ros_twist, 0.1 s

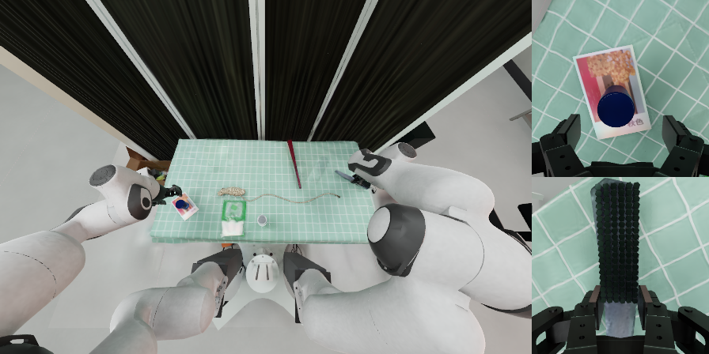R 536 -488 61, 3 2 -100, -91 42 -2, 29. L 346 445 138, 2 -1 -100, 54 -84 2, 70. Camera 216 -4 860, 35 1 -94, 6 -100 1

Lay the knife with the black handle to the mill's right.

right_twist: {linear: {x: 0.000, y: 0.000, z: 0.000}, angular: {x: -0.01, y: 0.00, z: 0.03}}
right_gripper: {position: 0.000}
left_twist: {linear: {x: 0.000, y: -0.001, z: 0.009}, angular: {x: 0.00, y: 0.00, z: 0.00}}
left_gripper: {position: 0.070}
